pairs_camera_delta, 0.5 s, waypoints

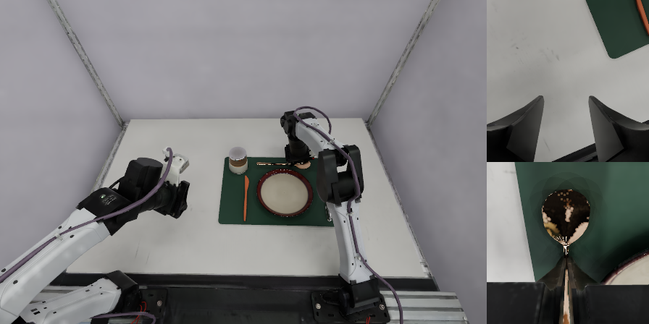R 191 6 981, 27 49 83, 0 86 -51, 5. L -193 113 725, 32 -5 95, 90 33 -28, 50. Camera 796, -2 -62 -78

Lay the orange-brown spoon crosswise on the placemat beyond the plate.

R: position x=+6 y=-5 z=+2 rotation rx=+1.1 ry=+1.6 rz=-0.4 grip=+21 | L: position x=+0 y=+0 z=+0 rotation rx=+0.0 ry=+0.1 rz=-0.1 grip=+1
